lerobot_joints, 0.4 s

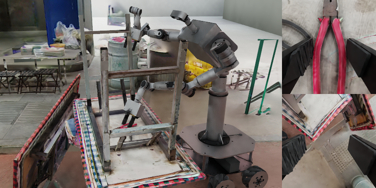R joints 158 7 -51 -110 102 131 6, 295 -526 993, 31 -1 -95, 60 -77 20, 72. L joints -11 105 -29 -26 -6 75 -92, 502 42 590, 48 16 -86, 31 -95 0, 55. Camera 1001 1674 1430, -32 -88 -34, -94 35 0
{"right_j1.pos": 157.5, "right_j2.pos": 6.7, "right_j3.pos": -51.0, "right_j4.pos": -109.8, "right_j5.pos": 102.0, "right_j6.pos": 131.2, "right_j7.pos": 6.1, "right_grip.pos": 100, "left_j1.pos": -10.9, "left_j2.pos": 105.3, "left_j3.pos": -29.3, "left_j4.pos": -26.3, "left_j5.pos": -6.1, "left_j6.pos": 74.5, "left_j7.pos": -92.4, "left_grip.pos": 77}

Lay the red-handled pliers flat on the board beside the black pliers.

{"right_j1.pos": 157.5, "right_j2.pos": 6.7, "right_j3.pos": -51.0, "right_j4.pos": -109.8, "right_j5.pos": 102.0, "right_j6.pos": 131.2, "right_j7.pos": 6.1, "right_grip.pos": 100, "left_j1.pos": -11.0, "left_j2.pos": 105.5, "left_j3.pos": -29.4, "left_j4.pos": -26.0, "left_j5.pos": -6.1, "left_j6.pos": 74.6, "left_j7.pos": -92.8, "left_grip.pos": 97}
